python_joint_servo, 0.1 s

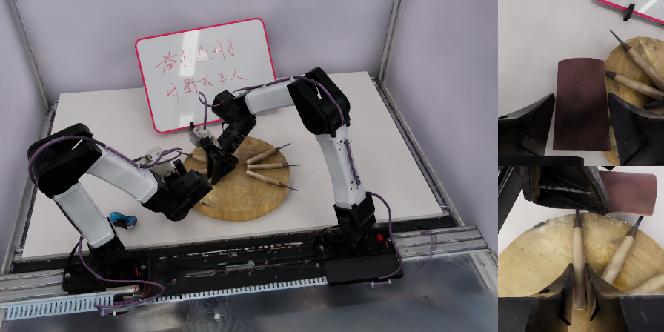R joints 39 116 81 -44 -50 -75, 241 33 64, -40 67 -62, 87 49 -3, 15. L joints -69 78 23 -4 -69 -76, 221 144 69, 93 17 -31, 27 -92 30, 66. Camera -739 62 1041, 72 -10 -69, -13 -99 0
right.servo_j([0.680, 2.029, 1.409, -0.763, -0.878, -1.302])
right.gripper.move(0.015)
left.servo_j([-1.197, 1.364, 0.394, -0.070, -1.211, -1.323])
left.gripper.move(0.066)

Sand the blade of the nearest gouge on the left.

right.servo_j([0.689, 2.062, 1.384, -0.783, -0.813, -1.302])
right.gripper.move(0.000)
left.servo_j([-1.249, 1.375, 0.463, -0.309, -1.149, -1.508])
left.gripper.move(0.046)
